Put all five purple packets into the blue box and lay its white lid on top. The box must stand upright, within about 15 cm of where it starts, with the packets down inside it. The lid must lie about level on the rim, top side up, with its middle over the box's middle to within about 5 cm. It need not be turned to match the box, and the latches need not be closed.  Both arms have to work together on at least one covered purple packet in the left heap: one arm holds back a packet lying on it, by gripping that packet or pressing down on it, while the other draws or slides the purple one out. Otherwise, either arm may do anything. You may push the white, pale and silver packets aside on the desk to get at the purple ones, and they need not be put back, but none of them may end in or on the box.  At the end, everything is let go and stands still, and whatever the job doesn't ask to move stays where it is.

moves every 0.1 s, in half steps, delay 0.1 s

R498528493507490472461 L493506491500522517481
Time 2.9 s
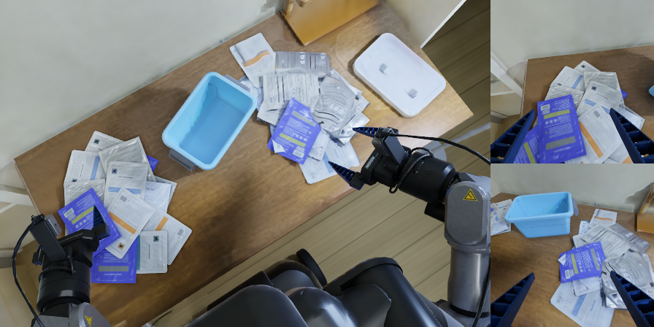C577 R555701307433555549561503579101e598674208 L397705266470559575592499539101e442698165

R496554488514482448461 L488510480501544535481
R485560488519474445460 L477522465499548540471e437456383
R481562493524468451465e501496492 L481522467500548539480e431444391
R480550496532460468478e494498483 L480528464497548540471
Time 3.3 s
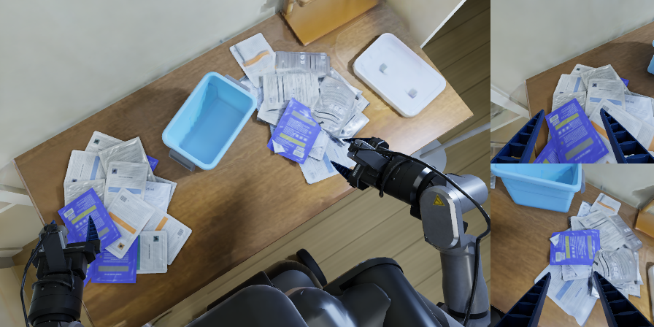C577 R555712306448570549545474585050e598673207 L396706263481551584597522509071e433692150

R482536497539452483491 L480530464498548538480
R492536499539452489500 L479534461499548540478
R493538502540452490500 L479538460501546541487
R490538504540454490500 L484542464500540539493
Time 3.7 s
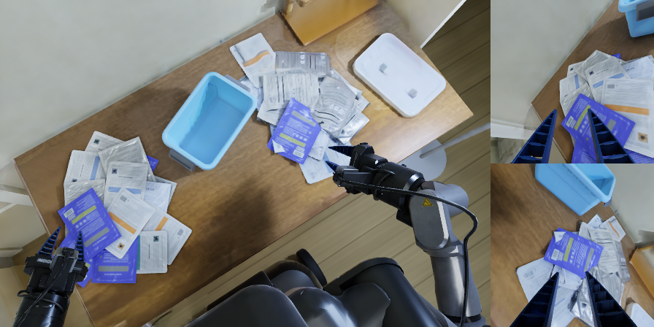C577 R551719306440563549507443582035e596674205 L393711257498547588582551475039e421679136

R494524504521476495500 L488530476499524523500
R491524505521474495500 L488528476502526527500
R484530507536456491500 L488532471502534538500
R491522505521472495500 L486528475502524527500
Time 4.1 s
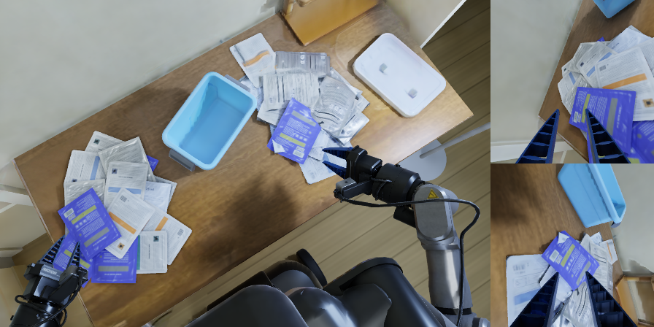C577 R550725306431556545482426565035e594677208 L391717252508546588559569458035e417674133

R491520507524472494500 L488528476504526527500
R487528506539456489500 L487536469506538539500
R486534507540452490500 L480544464505542543500
R485542511531460493500 L480544469506542543500
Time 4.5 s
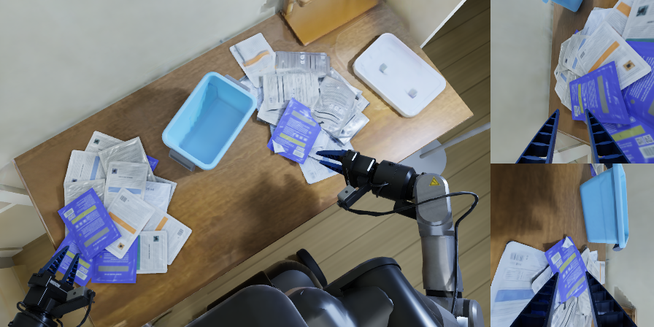C577 R547731307421551535459415532035e592681217 L389726244520548585520583448035e418677135

R482550512524470494500 L483542472506542543500
R478558513512486498500 L488546480504530534500
R477564510e485512533 L490550487504522523500
R485540505e497502518 L500560500502512512500
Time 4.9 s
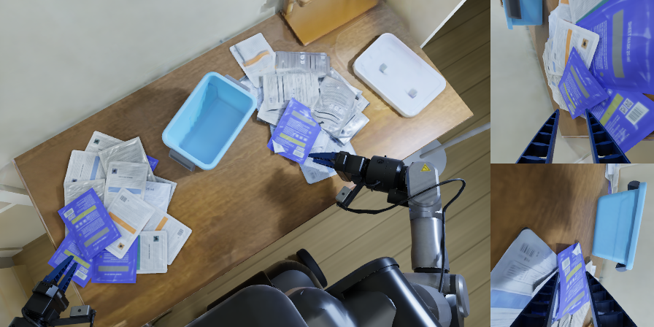C577 R544741309419549531454413517035e590684225 L386735239527551582487586450035e417679140

R496514500 L503562514
L506538513
L502510507
hold
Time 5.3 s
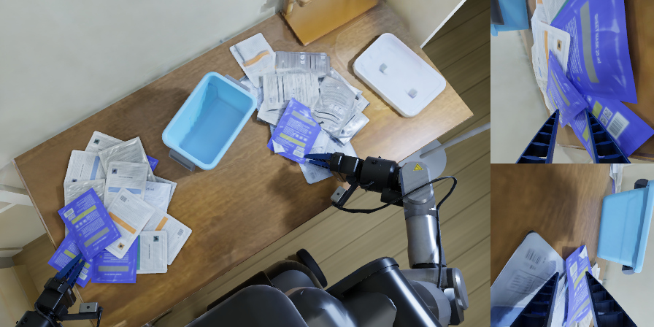C577 R543745309418549530454413518035e590685227 L387744240528552581483585451035e417683146

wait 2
R500502500 L499502502
R501506498 L497506501
R501506498500498500500 L497506501
R500506500 L499506502
